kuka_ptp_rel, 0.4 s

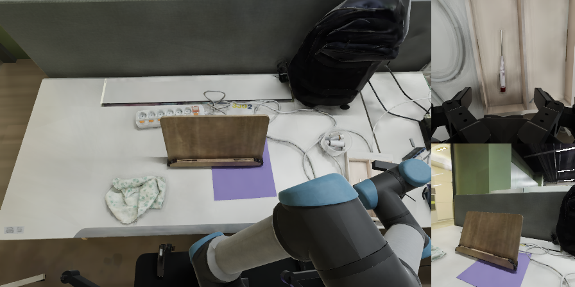R joints -250 -60 103 -138 -93 -53, 330 -546 91, -2 -12 -99, -28 -95 12, 85. Camera 152 40 1021, 41 -2 -91, -4 -100 0

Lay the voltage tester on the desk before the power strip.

PTP_REL {A1 -0.11, A2 2.05, A3 0.30, A4 -2.29, A5 0.05, A6 -0.45}
GRIP(29.8)
